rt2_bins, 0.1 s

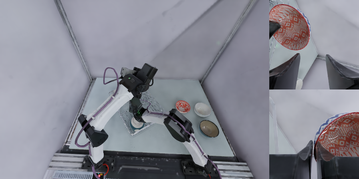R 457 65 224, 99 0 12, -12 -12 99, 4. L 409 35 373, 88 10 -47, 47 -29 83, 46. Camera -83 70 830, 65 3 -76, 4 -100 -1

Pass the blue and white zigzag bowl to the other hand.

0 128 128 128 128 128 128 255 129 127 128 128 128 127 116
